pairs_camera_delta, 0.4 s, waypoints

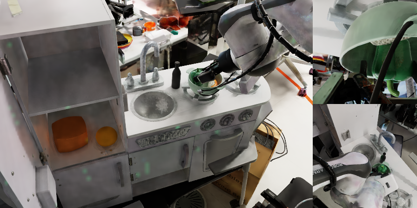R 155 -100 971, -56 25 79, -59 54 -60, 60. Camera 737, 0 -74 -67

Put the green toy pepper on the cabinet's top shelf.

position x=+1 y=+2 z=-2 rotation rx=-0.1 ry=+0.0 rz=+0.2 grip=+1
